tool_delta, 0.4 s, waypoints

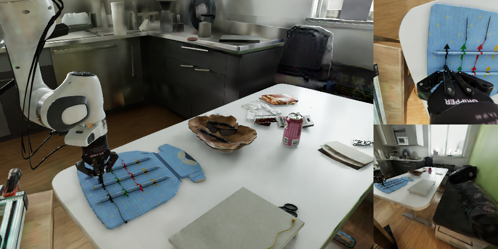R -272 553 735, 0 100 0, 85 -1 52, 1. Camera 572, 0 44 90, 100 0 0

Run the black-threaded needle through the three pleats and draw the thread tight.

R516499504500500500499
